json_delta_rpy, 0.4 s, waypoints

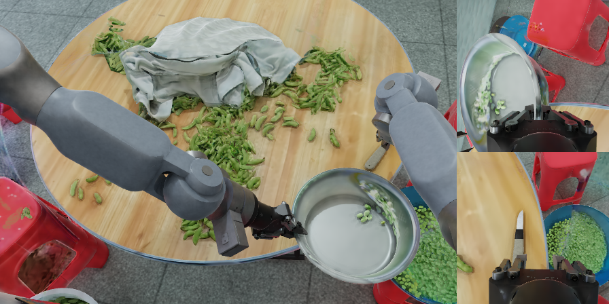R 715 -297 67, 35 -12 -93, -31 -95 0, 42. L 430 -156 93, 31 -55 -78, -44 64 -63, 11. Camera 100 -210 851, 50 30 -81, 40 -91 -9

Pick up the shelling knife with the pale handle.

{"right": {"position": {"x": -9.3, "y": -58.0, "z": 26.6}, "rotation": {"roll": 0.2, "pitch": 0.0, "yaw": 0.0}}, "left": {"position": {"x": 26.3, "y": 26.3, "z": 1.0}, "rotation": {"roll": 0.4, "pitch": -0.1, "yaw": 1.6}, "grip": 0.00}}
